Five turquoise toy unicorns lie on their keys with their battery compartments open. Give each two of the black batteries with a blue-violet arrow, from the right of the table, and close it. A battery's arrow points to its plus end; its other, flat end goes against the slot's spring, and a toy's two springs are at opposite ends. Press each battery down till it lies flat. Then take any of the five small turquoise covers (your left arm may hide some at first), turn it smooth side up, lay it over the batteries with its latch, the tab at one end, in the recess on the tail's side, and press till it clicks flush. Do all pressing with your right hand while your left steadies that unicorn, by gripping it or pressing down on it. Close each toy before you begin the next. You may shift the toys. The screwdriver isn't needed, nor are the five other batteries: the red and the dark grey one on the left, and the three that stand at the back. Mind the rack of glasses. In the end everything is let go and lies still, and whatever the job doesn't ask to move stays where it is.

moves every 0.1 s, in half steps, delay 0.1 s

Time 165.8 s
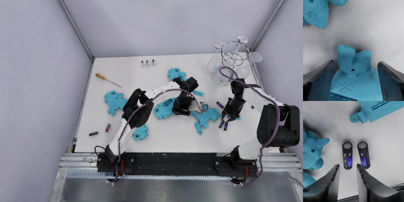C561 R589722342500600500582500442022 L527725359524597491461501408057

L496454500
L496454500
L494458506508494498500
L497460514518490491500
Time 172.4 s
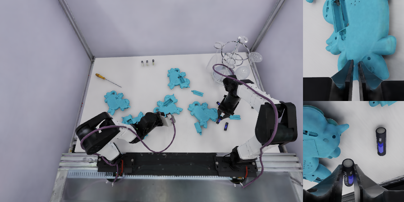C561 R580717344504600499579496439013 L499721356557543570534565432007

R356472553513532475490 L466572466475502527500
R365488565515532475490 L464572468475500527500
R369488574519532477490 L464572468475500527500
R378482584523528481490 L466570468475500527500
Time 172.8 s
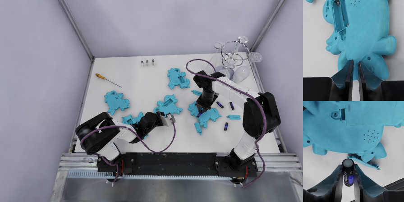C561 R554714353513599503575492434013 L499721356557543570534565432007

R384480588525526483490 L466572468475502525500
R402480579523522485490 L466572468475502527500
R415482570521520487490 L466572468475502527500
R433482557519516487490 L466572466475502527500
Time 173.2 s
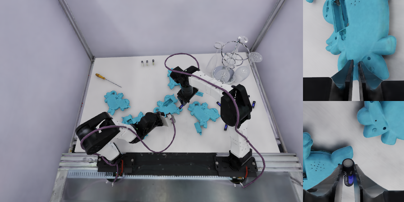C561 R532715366519597512569496428013 L499721356557543570534565432007

R442480551517514489490 L466572468475502527500
R450484546518512491490 L466572468475502527500
R454486544518510495490 L466572468475502527500
R466496534516508495490 L466572468475502527500
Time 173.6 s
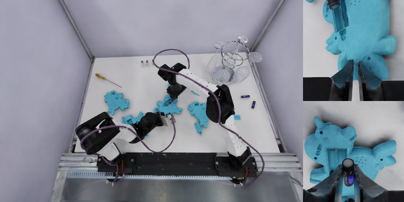C561 R519716375521596519565501424013 L499721356557543570534565432007

R471504525514506495490 L464572468475502527500
R487498515510504494490 L466572468475502527500
R496490510508502496490 L466570468475502527500
R504480508508502496490 L466572468475502527500
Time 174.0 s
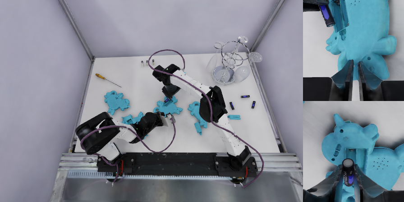C561 R514719378522595521564503423013 L499721356557543570534565432007

R506474508508502498490 L464570468475500527500
R506474508508502498490 L466570468475500527500
R506474508508502498490 L466572468475502527500
R506476508506502498490 L466572468475502525500
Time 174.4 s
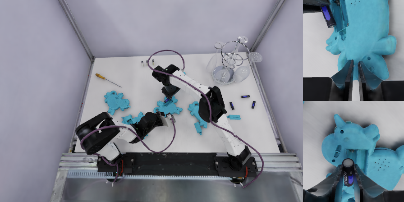C561 R514719379523595522563502423013 L499721356557543570534565432007

R502478506 L466572468475502525500
R502482504 L466572466475502527500
R502492500 L466572466475502527500
R500496498 L464574466475502527500
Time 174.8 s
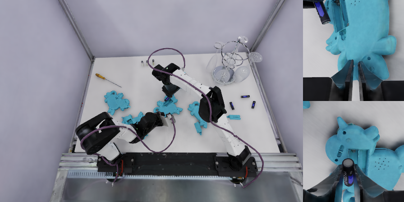C561 R515717380524594524563504422013 L499721356557543570534565432007

R498496498 L464572468475500527500
R498496500 L464572468475500527500
R498496500 L464572468475502527500
R498496500 L466572468475502525500
R498496500 L466572468475502525500
R498496500 L466572466475502527500
R498496500 L466572466475502527500
R498496500 L464572466475502527500
R498496500 L464572468475500527500
R498496500 L464572468475502527500
R498496500 L466572468475502527500
R498496500 L466572468475502527500
R498496500 L466572466475502527500
L466572468475502527500
R500506496500500500490 L466572468475502527500
R502518494498502498490 L466572468475502527500
R504528492496502496490 L466572468475502527500
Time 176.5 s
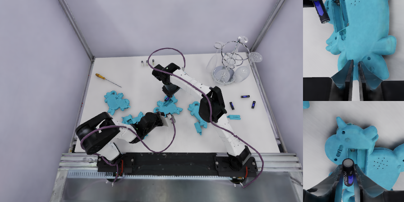C561 R515716379524594524563504422013 L499721356557543570534565432007

R506538492494502494490 L466572468475502527500
R508542492492502492490 L466572468475502527500
R508544494492502492490 L466572468475502527500
R506544494492502492490 L464572468475500527500
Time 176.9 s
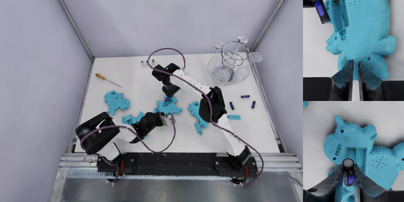C561 R515717379524594524563503422013 L499721356557543570534565432007

R506544494494502494490 L464572468475500527500
R506544494494502494490 L466572468475502527500
R506544496494502494490 L466572468475502527500
R506542496494502494490 L466572468475502527500
R504540496494502494490 L466572468475502527500
R504538496494500494490 L466572468475502527500
